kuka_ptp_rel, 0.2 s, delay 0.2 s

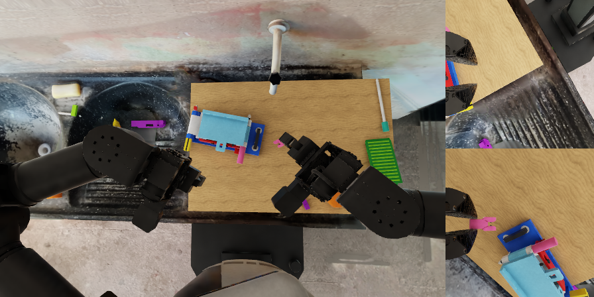R joints 70 -120 -61 -147 8 39 53, 389 -115 149, 38 22 -90, 56 71 41, 15. L joints 85 125 84 -123 -12 -49 -81, 299 145 147, 2 -1 -100, 50 87 0, 27. Camera 281 -5 890, 12 9 -99, 1 -100 -9

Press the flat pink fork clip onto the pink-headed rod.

R: PTP_REL {A1 4.54, A2 -1.05, A3 1.07, A4 1.62, A5 5.73, A6 3.04, A7 -5.12}
R: GRIP(0.0)
L: GRIP(27.5)
